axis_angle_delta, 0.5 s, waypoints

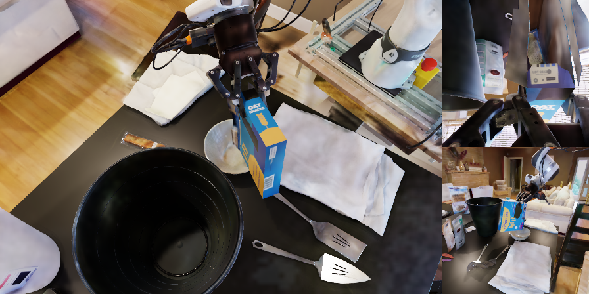R 559 -70 285, 29 71 -64, -92 40 3, 40. Camera 816 124 737, -30 -34 -89, -74 67 0

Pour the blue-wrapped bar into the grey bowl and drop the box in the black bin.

position: -0.6 -4.3 -0.8; rotation: 0.88 -0.47 0.04 19.8; gripper: 3.9
